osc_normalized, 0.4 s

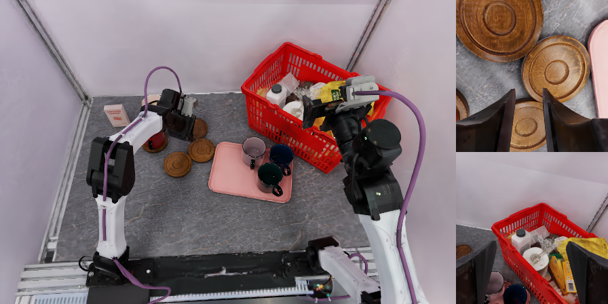R 294 -262 481, 98 14 12, 13 -98 12, 84. L 469 105 67, 37 -38 -85, -48 -86 17, 30. Camera -138 -13 967, 51 -3 -86, -5 -100 1

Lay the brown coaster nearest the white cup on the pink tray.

[0.000, 0.000, 0.000, 0.000, 0.000, 0.000, -1.00, 0.003, -0.002, -0.180, 0.000, 0.000, 0.000, 0.28]
